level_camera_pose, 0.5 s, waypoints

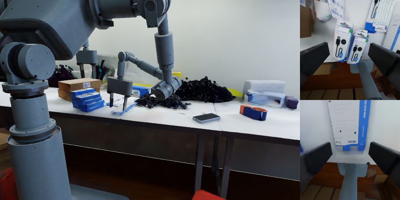R -197 333 1059, -13 99 3, 94 13 -33, 83. L -425 171 1240, 1 100 1, 93 0 -36, 87. Camera 382, 0 26 96, 100 0 0
R451583515487599503594513467083 L394543560501600501593500464087

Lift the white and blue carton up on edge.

R451583516488599504594513468088
